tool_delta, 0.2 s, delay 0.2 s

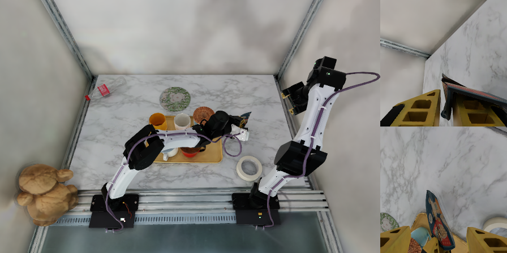R 396 660 511, -4 92 38, 42 36 -83, 50. L 242 796 506, 83 31 46, -2 84 -54, 9. Camera 951, 0 85 52, 100 0 0

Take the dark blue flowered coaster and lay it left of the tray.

R492503499499495496501 L535435464498499535491
